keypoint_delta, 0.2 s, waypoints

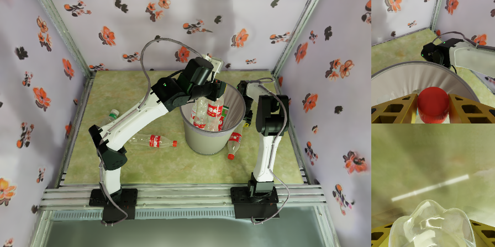R 278 921 548, -5 98 -19, 95 -1 -32, 56. L 117 559 495, 63 50 60, 76 -22 -62, 28. Camera 942, 0 86 51, 100 0 0

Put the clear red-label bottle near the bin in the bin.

R500500500506500498494500502 L506518502489514502497508495
